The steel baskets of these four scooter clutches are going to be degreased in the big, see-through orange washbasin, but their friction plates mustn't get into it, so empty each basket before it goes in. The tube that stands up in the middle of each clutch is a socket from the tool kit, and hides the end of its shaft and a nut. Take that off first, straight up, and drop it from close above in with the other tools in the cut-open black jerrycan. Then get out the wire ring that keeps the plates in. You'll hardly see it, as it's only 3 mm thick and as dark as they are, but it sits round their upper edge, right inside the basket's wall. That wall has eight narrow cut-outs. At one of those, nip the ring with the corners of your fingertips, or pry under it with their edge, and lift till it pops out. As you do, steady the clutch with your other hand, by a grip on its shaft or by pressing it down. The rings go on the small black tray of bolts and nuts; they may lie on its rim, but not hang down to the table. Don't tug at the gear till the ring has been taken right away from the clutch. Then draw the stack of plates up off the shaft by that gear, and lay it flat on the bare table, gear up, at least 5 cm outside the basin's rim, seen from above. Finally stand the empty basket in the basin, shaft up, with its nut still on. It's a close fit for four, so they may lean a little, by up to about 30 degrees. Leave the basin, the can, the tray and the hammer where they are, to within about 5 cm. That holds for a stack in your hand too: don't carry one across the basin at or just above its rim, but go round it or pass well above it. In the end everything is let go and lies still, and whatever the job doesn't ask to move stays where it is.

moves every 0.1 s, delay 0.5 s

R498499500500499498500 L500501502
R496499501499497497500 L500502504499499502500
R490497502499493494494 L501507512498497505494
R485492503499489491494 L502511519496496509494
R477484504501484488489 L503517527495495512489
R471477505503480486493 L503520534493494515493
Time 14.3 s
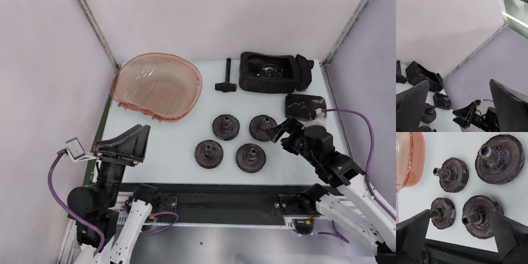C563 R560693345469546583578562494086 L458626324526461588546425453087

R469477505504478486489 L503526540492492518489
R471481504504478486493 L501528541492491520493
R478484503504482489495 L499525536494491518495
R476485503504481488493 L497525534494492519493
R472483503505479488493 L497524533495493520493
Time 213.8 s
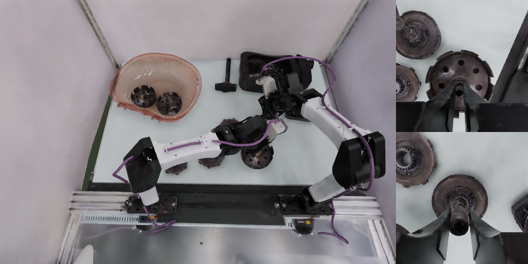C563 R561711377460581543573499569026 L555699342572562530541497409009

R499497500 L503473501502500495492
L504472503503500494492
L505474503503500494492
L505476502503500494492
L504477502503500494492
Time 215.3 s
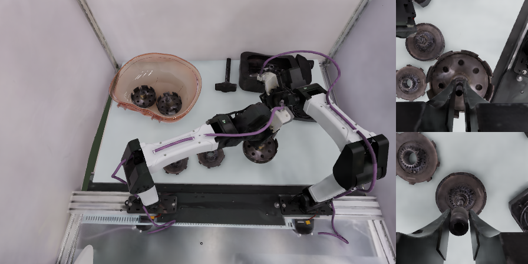C563 R561706376460582542573500569026 L554685342572563530541497409009

L504491502502500496492
L503493502501500497492
L503495502
L503498502
R500502499 L503498502
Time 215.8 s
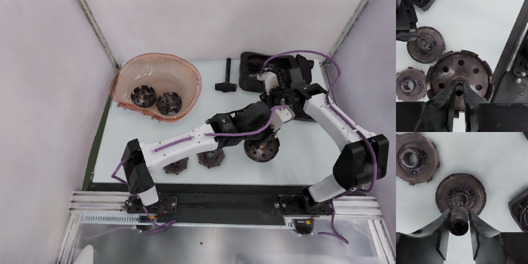C563 R561705376460581542573500569026 L554683342573561530540497409009

L503498502
L503498502
L503498501
L503498501
L503498501
L503498501
L503498502
L503498501
L503501501
L503505502
L502516502
L502527501
L500542501
L498552500
L497555499
L498552500
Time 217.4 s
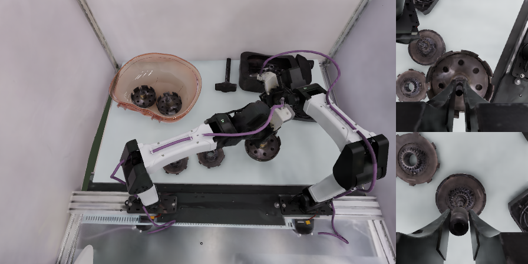C563 R561705376460581543573500569026 L555681342575559531540497409009

L500548501
L502545501502500497492
L503544502502500497492
L504544502501500497492
L503537501
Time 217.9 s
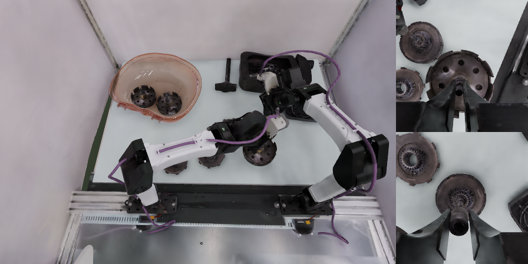C563 R561705376460581543573500569026 L554696342574560530540497409009

L503539501
L503542501
L501542500
L499544500499500504492
L497543499498500504491
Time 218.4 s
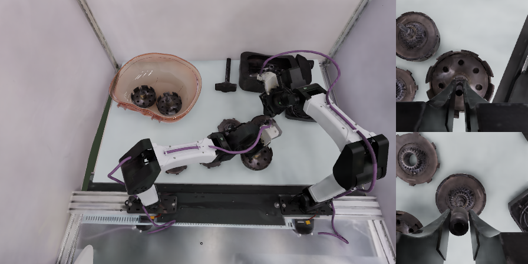C563 R561705376460581543573500569026 L553707342576557531540497408009

L497541499498500504492
L498537499499500504491
L497535498499500504492
L497534498499500504492
L496533498499500504492
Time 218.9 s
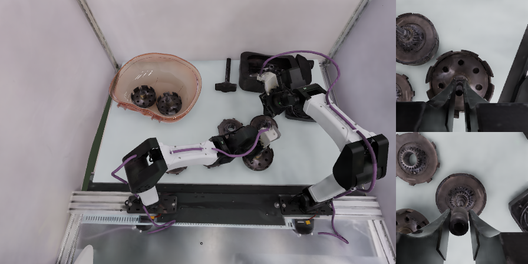C563 R561706376460581542573500569026 L555712342577555532540497408009

L495532498498500504492
L494532497498500504520
L494532497498500505520
L493533497498500506518
L479557491493500517500
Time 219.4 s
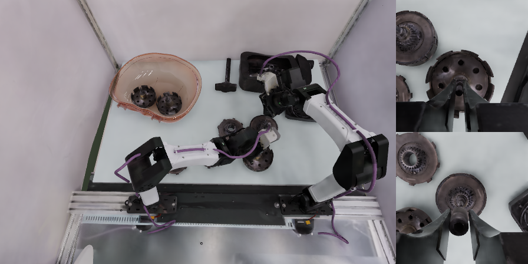C563 R561706376460581542573500569026 L556714343578555532540497408009

L470576488490499524500
L469577487490499525500
L471572488490499523500
L475556489492500519500
L481535491494500514500
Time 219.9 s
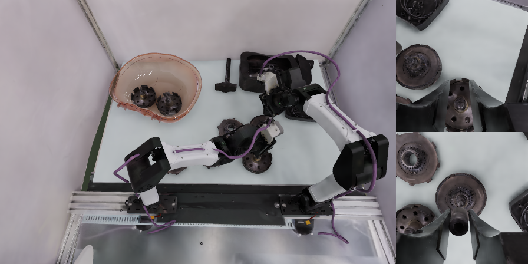C563 R561706376460581542573500569026 L563702346586537535539497408028

L487521494496500509500
L490516495497500507500
L490516495497500507500
L490515495497500507500
L491512496498500506500
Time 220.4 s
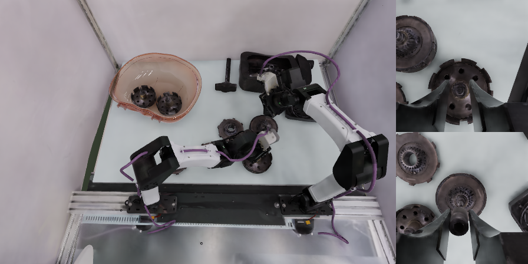C563 R561706376460581542573500569026 L558718344580550533540497408028

L491511496498500506500
L491511496498500506500
L491511496498500506500
L492511496498500506500
L492509496498500505500
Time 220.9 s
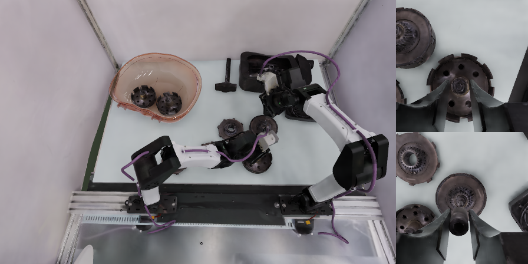C563 R561706376460581542573500569026 L557721343579552532540497408028

L495506497498500504500
L497504499
hold
L501498500
L502497500
L503496501
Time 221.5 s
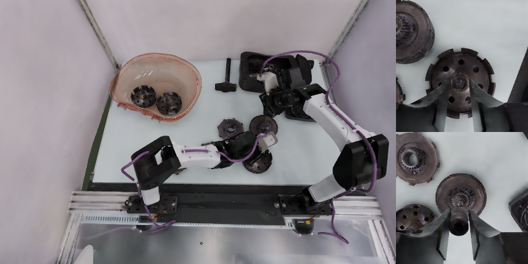C563 R561706376460581542573500569026 L555723343577556531540497408028

L502496501
L502496501
L502497501
L502497501
L502497501
L504496501
L506496502
L508495504
L510495505
L510496505
L509498503
L508499503
L505500502500500500492
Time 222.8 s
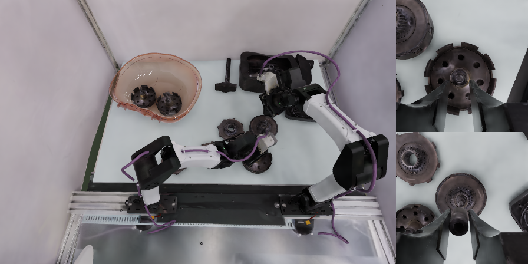C563 R561706376460581542573500569026 L554724342576558531540497408028

L503500501500500500492
L501499501500500500494
hold
hold
hold
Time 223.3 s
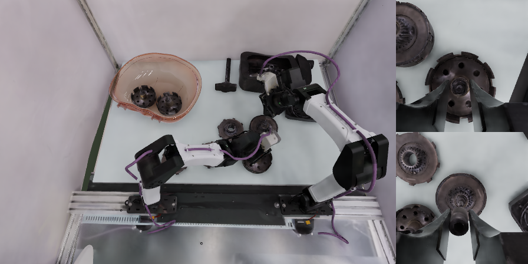C563 R561706376460581542573500569026 L558723344576557531540497408027

L502499500500500500479
L502499500500500500479
L501500501500500500488
L501500501500499500492
L501500501500499500492
L501500500500500500492
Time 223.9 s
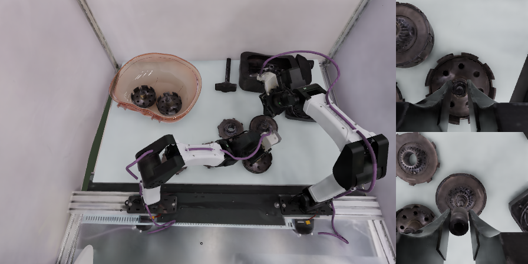C563 R561706376460581542573500569026 L558723344576557531540497408016

hold
hold
hold
hold
hold
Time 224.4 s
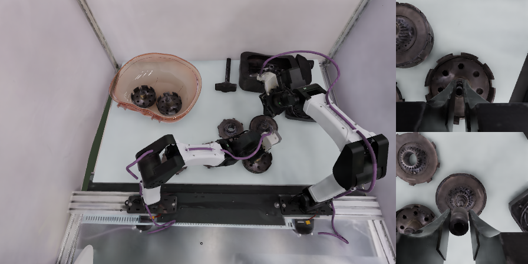C563 R561706376460581542573500569026 L558723344576557531540497408009

hold
L502495501
L502491501
L504480502
L505469502
L505451502
L506434502502500496492
L506411503503500493492
L510413504505500489492
L515416506507500484492
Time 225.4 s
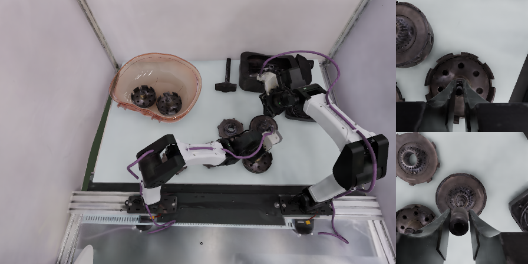C563 R561706376460581542573500569026 L558723344574560530540497408009

L519421508509500479492
L521423509510500478492
L522422509510500477492
L524421510510500476492
L524422510510500476492
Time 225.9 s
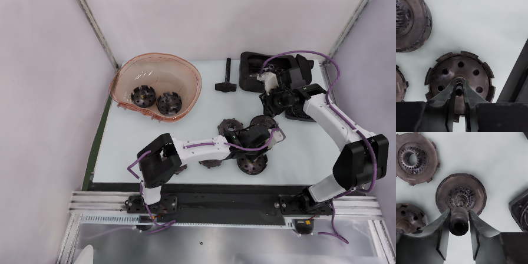C563 R561706376460581542573500569026 L554721342563573525541496409009

L522427509510500478492
L517413507509500480492
L513430506507500484492
L508429503505500489492
L502432501503500494492
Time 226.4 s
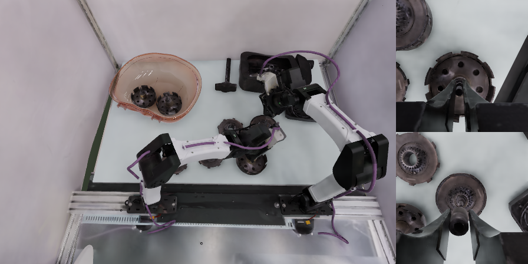C563 R561706376460581542573500569026 L554719342563573525541496409009

L498447499
L496459499
L497480500
L497496500
L499504500
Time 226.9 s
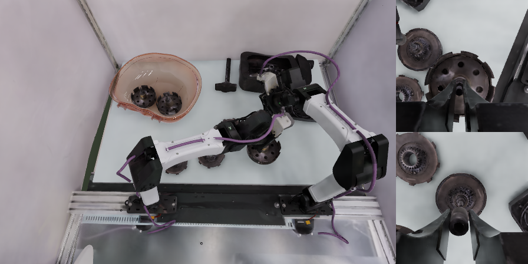C563 R561706376460581542573500569026 L559693344575559530540497408009

L501502501
L504498503501500497492
L507495504502500496492
L507495504502500495492
L507495504502500495492
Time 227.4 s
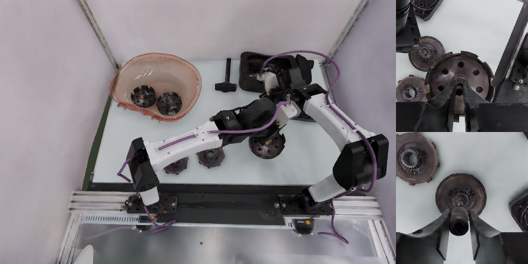C563 R561706376460581542573500569026 L558680343575559530540497408009

L507496504502500496492
L504498503501500497492
L502501502
L501502501
L501502501
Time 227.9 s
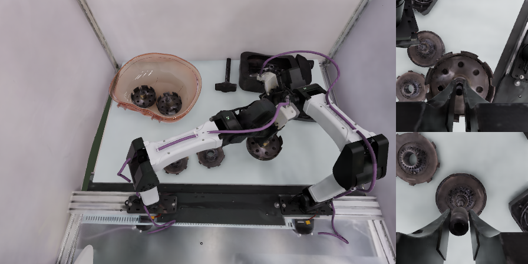C563 R561706376460581542573500569026 L557681343574561530540497408009

L501502502
L501500502
L502498502
L502496502
L502496502
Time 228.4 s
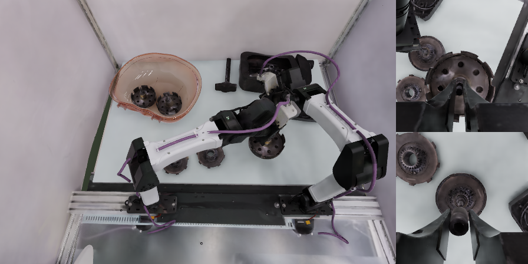C563 R561706376460581542573500569026 L559680343575559530540497408009

L502496502
R501499503501501500490 L500495504
R502499507 L498495506
R503498516503503501490 L491494512
R504497525505505502490 L485492517
R505493538507508503490 L477490523502499498492
R508487548510510504490 L471487527502497498492
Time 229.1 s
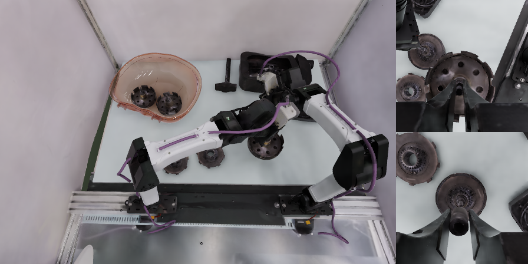C563 R561706376460581542573500569026 L558681344574560530540497408009

R509482556512512505490 L468486527502495497492
R510479559514512505490 L468488527502494498492
R509478559514512505490 L469493525501493498492
R509478559514512505490 L471496525501493499492
R510478558513512505490 L471498525500492499492
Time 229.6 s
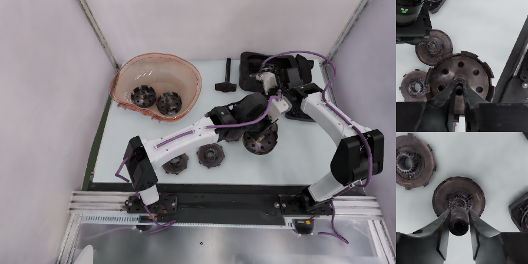C563 R561709380461581543575501567026 L552682350573560533544496410009

R510478558513512505490 L471498526500492499492
R511478558514512505490 L470496527500492499492
R511477558514513504490 L470495527501491499492
R512477557514513504490 L470495527501491499492
R512475558514513504490 L470497526501491499492
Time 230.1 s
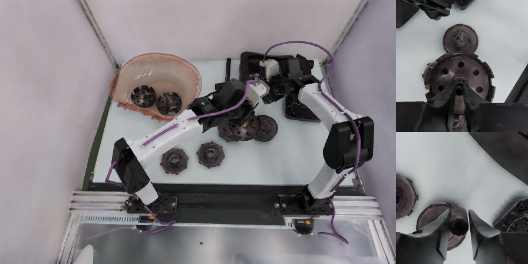C563 R563708398464576555582498557026 L538679363568559543556497417009

R513475558514513505490 L470498527500491499492
R514475558514513505490 L470499528500491499492
R515475557514513505490 L470498529501491499492
R515475556514513504490 L471498529501491499492
R515475555514513504490 L472498529501491499492
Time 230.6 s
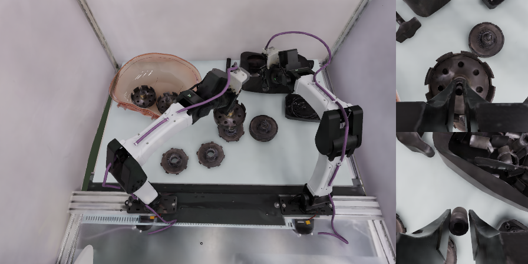C563 R564708415469569565589497546026 L524679376561558554568497427009

R515474555514513504490 L473498531501491499492
R516478551514513504490 L474498533501491500492
R516482548513512504490 L474498535501490500492
R516494539511510503490 L475498538501490500492
R514501534510508503490 L476498541501490500492
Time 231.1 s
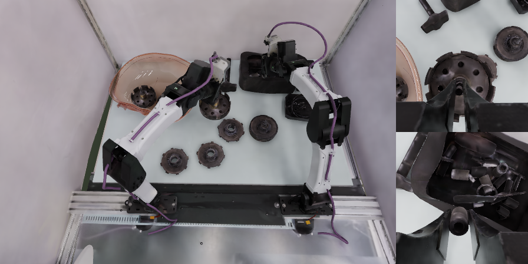C563 R566707434475561575594497534026 L508679387552558563579497438009

R513511526509506502490 L475498542501490500492
R512515523509505502490 L474499542500489500492
R511514521509504501490 L473499541500489500492
R511516518507504501490 L473499541500488500492
R510513515506503501490 L472500540500488500492
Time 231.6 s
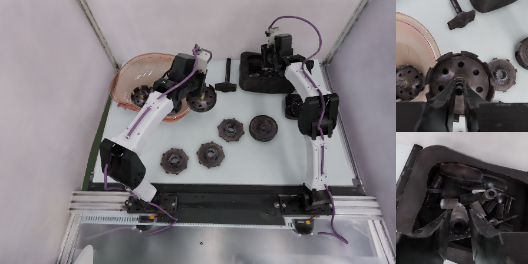C563 R567709450482554582597497524026 L494679397542558570587496451009

R510508512505503501490 L471502539499488500492
R510499510505503501490 L471502539499488499492
R510492509506503501490 L470503538499487499492
R510490508506503501514 L470503538499487499492
R510491507505503500508 L469503538498487500492
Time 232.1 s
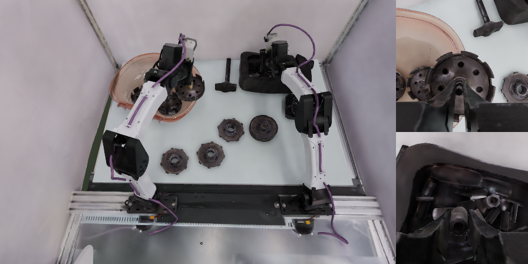C563 R568720454483552584598498521026 L481678410531557576593497464009

R510481507504503500507 L469502538498487500492
R510470506504503500500 L468502538499486499492
R509462505503502500500 L467502536499486499492
R507454505503502500500 L467504535498486499492
R506461503503502500500 L467506534499487500492
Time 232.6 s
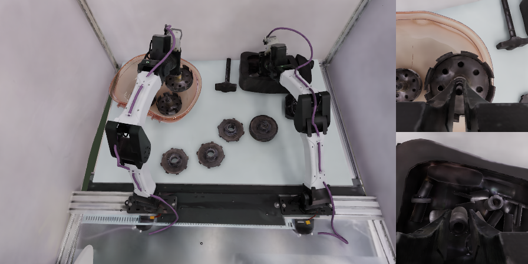C563 R568723456483551584598498521031 L467678423519557580598497478009

R507474501 L467508533499487500492
R507488498 L468514530501489500492
R506489498 L469519529502491499492
R506487499 L470525528505494499492
R506486500 L471527531509496498492
